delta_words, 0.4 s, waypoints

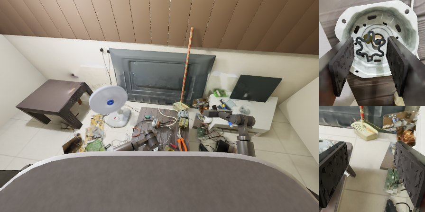R 416 738 538, -2 70 71, 100 1 2, 43. L -62 943 279, 1 100 -1, 37 1 93, 32. Base. Camera 998, 0 78 62, 100 0 0

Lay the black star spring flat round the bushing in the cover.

R right 0 tipaway 0 close 2 L right 6 down 16 away 8 tipleft 1 close 3 B500500500
